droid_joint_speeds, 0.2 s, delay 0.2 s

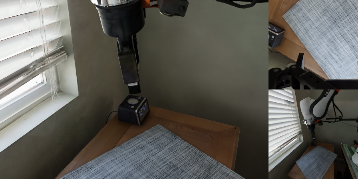R joints -8 -7 2 -148 -22 136 -10, 415 -89 294, -8 -25 -97, -39 90 -20, 87. Camera 255 336 513, 31 -82 -48, -94 -35 0

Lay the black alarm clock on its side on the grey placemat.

[-0.04, 0.31, -0.04, 0.18, -0.28, 0.03, -0.16, 0.00]
